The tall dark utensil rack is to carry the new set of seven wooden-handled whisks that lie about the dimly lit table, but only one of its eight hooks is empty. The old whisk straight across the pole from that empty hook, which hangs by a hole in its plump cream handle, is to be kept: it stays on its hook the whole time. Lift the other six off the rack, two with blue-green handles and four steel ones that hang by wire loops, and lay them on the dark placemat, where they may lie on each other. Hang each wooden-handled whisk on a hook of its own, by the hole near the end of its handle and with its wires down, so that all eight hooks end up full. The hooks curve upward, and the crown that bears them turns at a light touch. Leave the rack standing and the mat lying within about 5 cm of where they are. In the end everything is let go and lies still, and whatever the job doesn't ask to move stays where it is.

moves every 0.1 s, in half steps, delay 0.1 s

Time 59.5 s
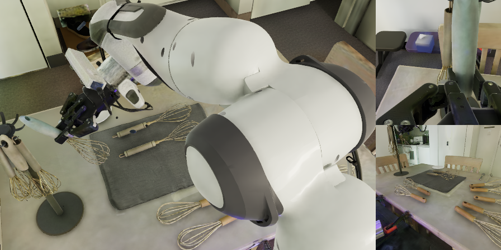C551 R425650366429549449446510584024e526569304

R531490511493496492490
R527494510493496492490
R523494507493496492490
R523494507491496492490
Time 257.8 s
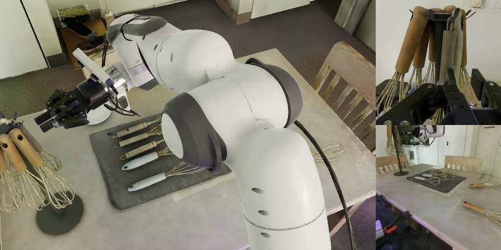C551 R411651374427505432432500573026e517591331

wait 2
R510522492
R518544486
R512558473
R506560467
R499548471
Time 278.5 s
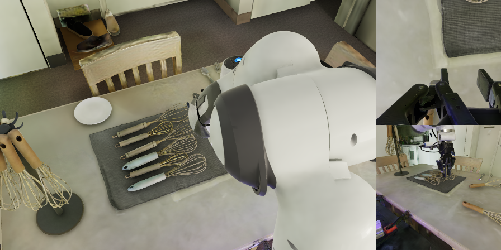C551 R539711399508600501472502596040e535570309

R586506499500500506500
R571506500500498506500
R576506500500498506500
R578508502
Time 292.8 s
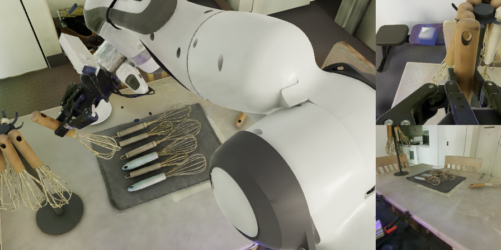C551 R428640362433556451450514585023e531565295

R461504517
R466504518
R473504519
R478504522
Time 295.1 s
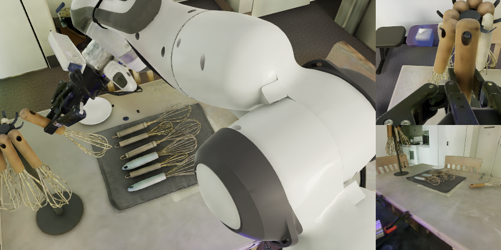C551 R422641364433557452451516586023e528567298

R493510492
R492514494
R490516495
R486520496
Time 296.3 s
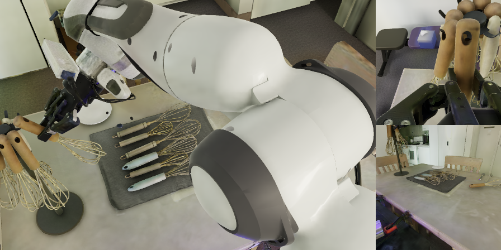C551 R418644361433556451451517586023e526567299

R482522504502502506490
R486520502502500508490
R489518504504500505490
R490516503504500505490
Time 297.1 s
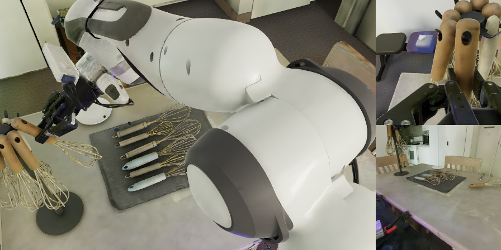C551 R416646361431553451451516586023e525568300

R498506501
hold
hold
hold
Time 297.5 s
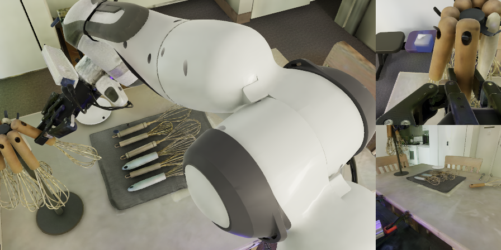C551 R416647361431553451451515586023e525568300

hold
hold
hold
hold
hold
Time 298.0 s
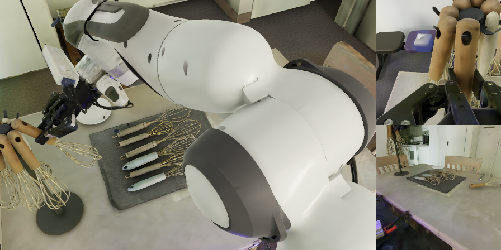C551 R416647361431553451451515586023e525568300

hold
R500498494500510500490
R503498489500522500490
R505498484499530498490
R508496474499536498490
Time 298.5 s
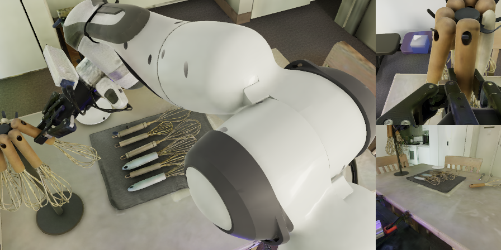C551 R415648362427553457457514589023e526567298

R511492469499538498490
R512490467497540497490
R513490464497540497490
R511490463497538497490
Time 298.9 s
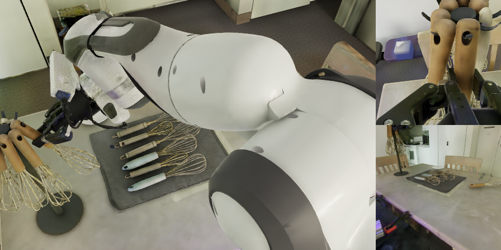C551 R415648360420553471474514596023e532564291

R510490465497538497490
R508492466497538499490
R508492472497528499490
R510492478497516499490
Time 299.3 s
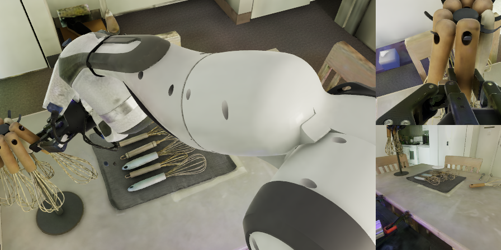C551 R415647357416553486492514599023e537562284

R508492485497508499514
R506492492497506499510
R503492495497504499510
R501492496
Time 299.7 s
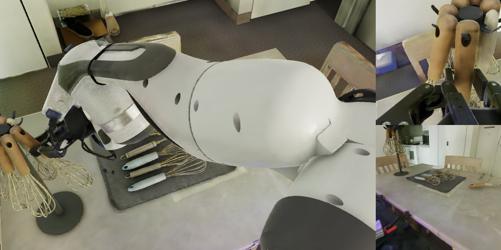C551 R416647355416553488494514599034e539562282

R500494494
R501496496
hold
R504502501
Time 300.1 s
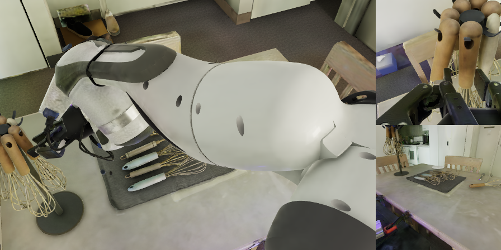C551 R415646354416553488495515599034e539562281

R503502503
R503502503
hold
R513498502
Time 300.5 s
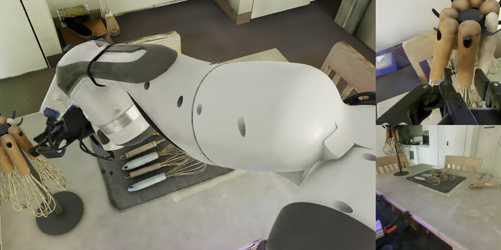C551 R416646355416553488496515599034e540562281

R526496502
R544490505
R558484502
R576486500499494498507
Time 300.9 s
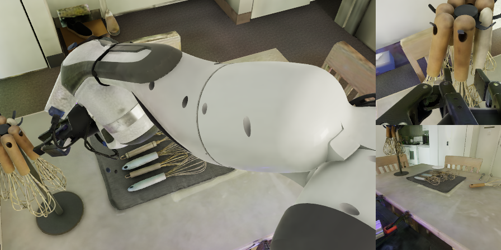C551 R420646357417554490497514599034e542562280

R592492497499490496507
R601498494498488494505
R579498491496490495500
R574506501498486492500
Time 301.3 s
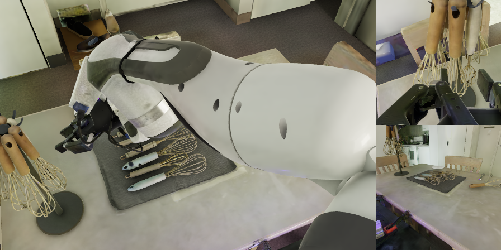C551 R433646358419558488495513599041e547561276

R573514510499482490500
R581522522499478485500
R564516521499482490500
R559518531499480490500
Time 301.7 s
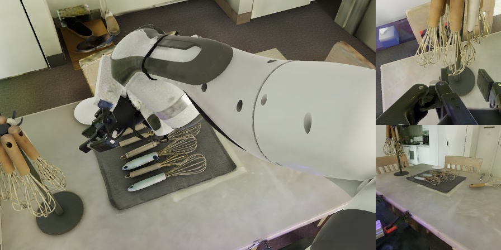C551 R446649361425564483488512599041e549561276

R554522541501478489500
R560530554502476487500
R544526551503478489500
R546532557503478489500
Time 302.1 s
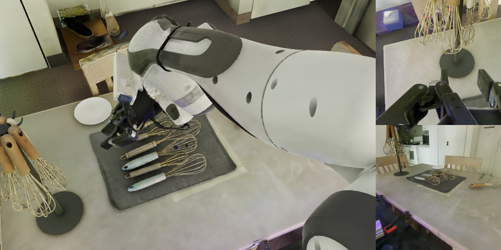C551 R454652365430569479483512598041e548561278

R546536558504474488500
R555540566504472486500
R543532555503476491500
R546534558503476489500
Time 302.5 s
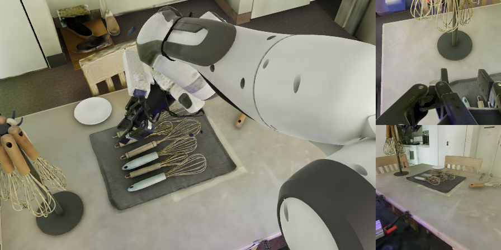C551 R462657372437574476476511596041e545562284

R551536559504474488500
R559540565506472485500
R548532556505478490500
R548534558505476490500
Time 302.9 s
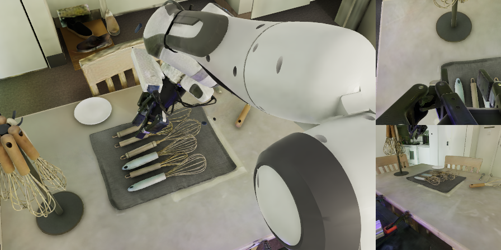C551 R470661379445579474469510595041e541563290

R553536558504474488500
R561538564506472485500
R550532555503476489500
R552534557503476491500
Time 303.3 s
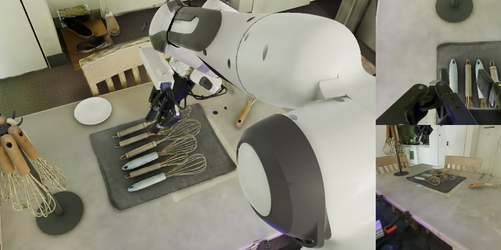C551 R478666386452584473462508592041e538564296

R555536560504474488500
R565540565506472487500
R551532553505476490500
R553534554505476490500
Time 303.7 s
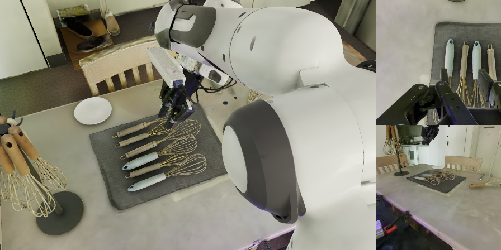C551 R486671394460587473455507589041e536567302

R557536557506474487500
R567540562506472487500
R553532552505476490500
R556536555505476490500
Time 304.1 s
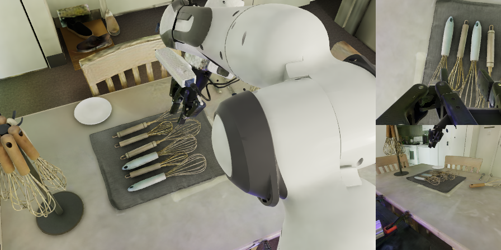C551 R495676402468591474448505585041e533569308

R559538559506474487500
R567542564508472487500
R553534554507476489500
R555538560507476489500
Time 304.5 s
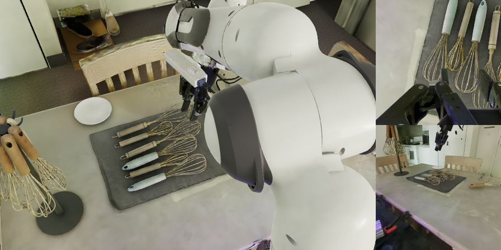C551 R503680407474593475442505581041e532572312

R559540565511476488500
R568544572513474487500
R556540562511478488500
R558540563511476488500
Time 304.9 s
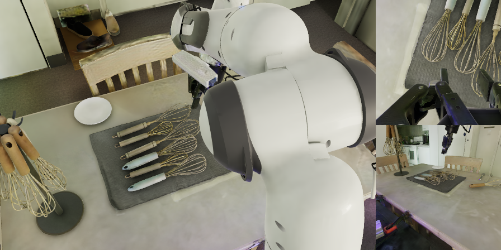C551 R511684414481596478436504576041e531574317

R560542567513474487500
R569546574515472487500
R556538562511478490500
R558540563511476490500
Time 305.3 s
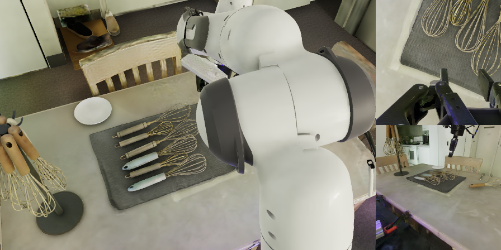C551 R519689422487598483430503571041e530577321

R564542566511476490500
R570544572513472487500
R558538561511476490500
R560540562511476490500
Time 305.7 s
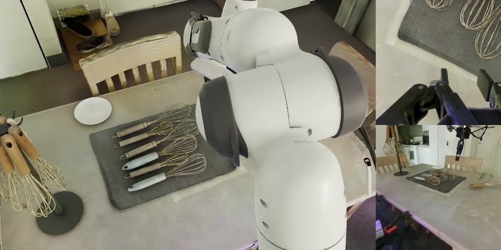C551 R527693429492599489424501565041e530581325

R564542566513476489500
R572546571515472487500
R559540559511476488500
R560542560511476488500
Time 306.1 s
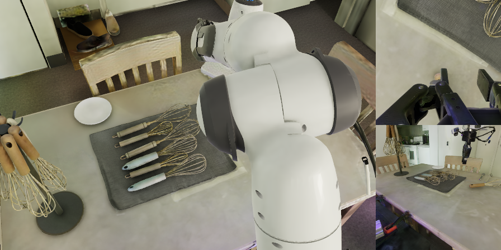C551 R535698436496600495419500559041e531584329

R562544566513476489500
R567546569513474489500
R559542559510478491500
R548544552506482494500
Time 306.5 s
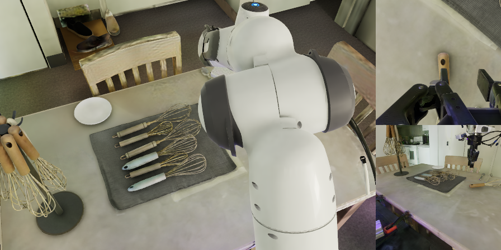C551 R544703443500600501415499553041e532588333

R536544545503486495500
R526544542501488497500
R521542539501490497500
R516538537502492499500
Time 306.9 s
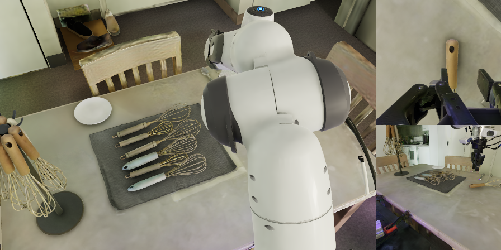C551 R549707447502600502414501551041e533592337

R512532532500492500500
R510530530500492500500
R509528529501492502500
R509528527501492502500
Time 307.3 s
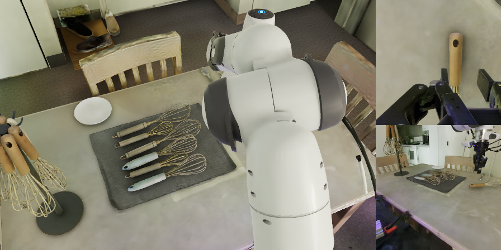C551 R551710449503600503414501551041e533595339

R508528525501492502500
R505524522501492502500
R500520519501492502500
R497516518501492502500
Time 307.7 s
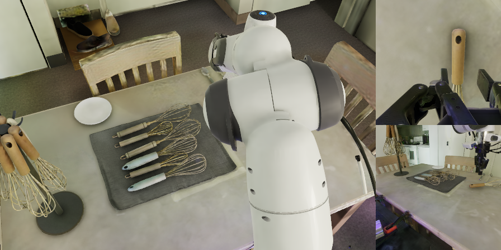C551 R553712450503600502414501551041e534596341

R495514516501492502500
R497512516501492502500
R496514514501492502500
R499512511501494502500
